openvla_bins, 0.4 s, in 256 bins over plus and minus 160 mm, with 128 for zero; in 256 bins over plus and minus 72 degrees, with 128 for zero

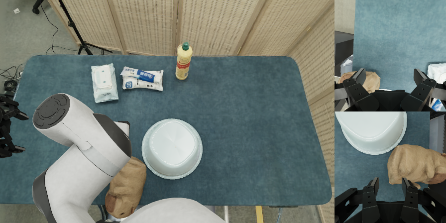R -166 125 629, 9 39 92, -5 92 -39, 42. L -403 61 545, 7 37 93, -17 -91 38, 85. Camera 852, 1 -37 -93

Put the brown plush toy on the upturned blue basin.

105 199 107 124 135 119 128 128 128 128 128 128 128 255
